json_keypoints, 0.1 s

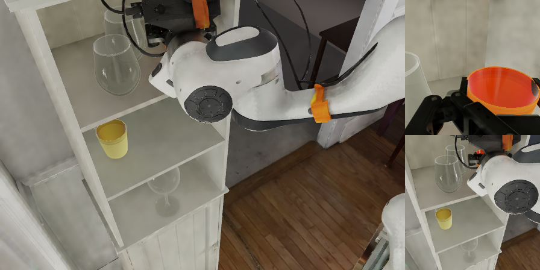R 670 22 571, 80 -58 -15, -59 -81 1, 75. Camera 146 513 981, 45 -50 -74, -74 -67 0
{"arm": {"points": [574.2, 92.0, 589.5, 697.8, 60.5, 570.8, 642.1, -16.1, 571.4]}}

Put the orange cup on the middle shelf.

{"arm": {"points": [566.4, 97.1, 604.4, 678.2, 49.2, 585.9, 646.4, 5.5, 586.2]}}
